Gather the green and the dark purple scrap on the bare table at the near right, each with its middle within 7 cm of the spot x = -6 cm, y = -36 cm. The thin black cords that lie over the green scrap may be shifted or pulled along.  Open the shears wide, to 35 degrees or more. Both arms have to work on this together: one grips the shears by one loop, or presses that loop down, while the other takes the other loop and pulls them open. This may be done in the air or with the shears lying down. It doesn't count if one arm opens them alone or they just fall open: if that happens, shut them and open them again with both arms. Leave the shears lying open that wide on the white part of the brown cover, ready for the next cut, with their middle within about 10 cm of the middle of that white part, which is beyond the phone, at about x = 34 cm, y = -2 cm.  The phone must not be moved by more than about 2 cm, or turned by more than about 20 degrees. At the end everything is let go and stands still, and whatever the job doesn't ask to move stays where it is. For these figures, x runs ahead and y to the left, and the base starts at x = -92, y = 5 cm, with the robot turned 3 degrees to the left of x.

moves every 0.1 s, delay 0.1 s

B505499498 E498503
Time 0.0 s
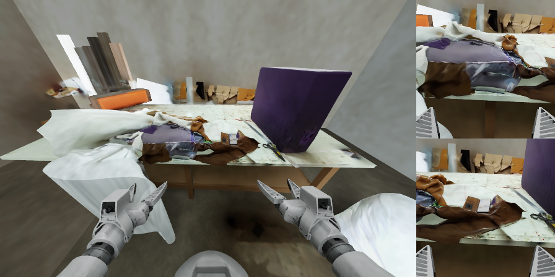C533 R575613330500533594600497501119e557567167 L442615327498533594600500502119e446563164 E500533

B510498498
B515497499
B518496499
B520495499
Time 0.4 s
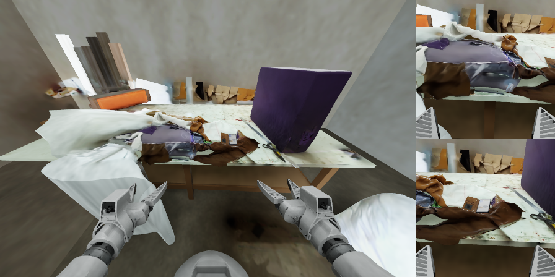C534 R570610330500533594600497501119e552564166 L437613327498533594600500502119e441560164 E500533

B521494498
B521494498
B521494498
B521494499
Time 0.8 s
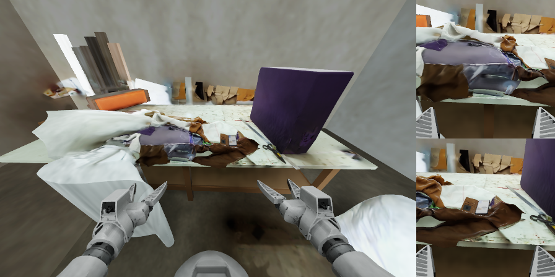C534 R570608330499533594600497502119e552562167 L437610327497533594600500503119e441558164 E500533

B521494499
B521494499
B521494499
B521495499
